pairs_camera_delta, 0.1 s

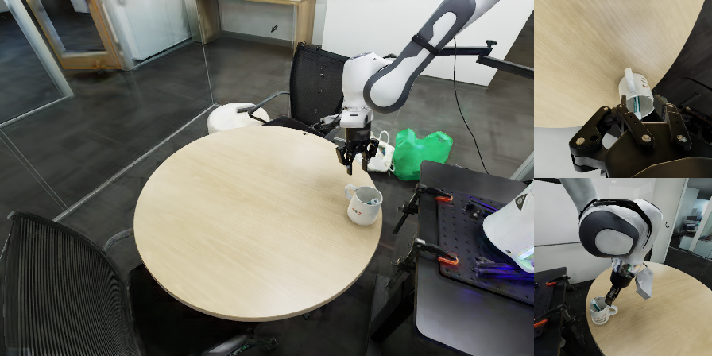R 297 -27 859, 15 87 47, 95 -25 17, 52. Camera 741, -1 -72 -70

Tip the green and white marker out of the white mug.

position x=-5 y=+0 z=+8 rotation rx=-4.7 ry=-3.2 rz=-1.7 grip=+7
